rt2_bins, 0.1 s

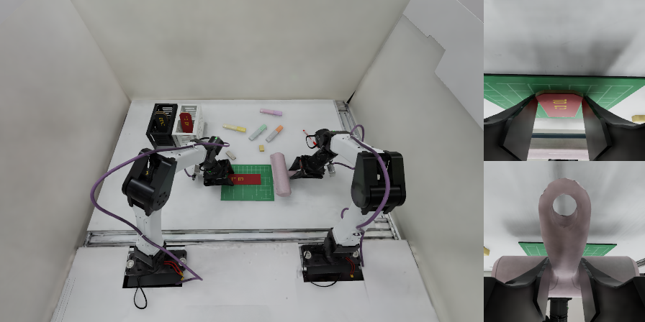R 305 -216 56, -1 34 -94, -100 -2 1, 29. L 316 45 14, -3 -28 -96, 100 -4 -1, 49. Camera -110 19 852, 52 -3 -85, -4 -100 0

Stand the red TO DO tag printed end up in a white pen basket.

0 128 128 128 128 128 128 255 133 128 138 126 120 124 144
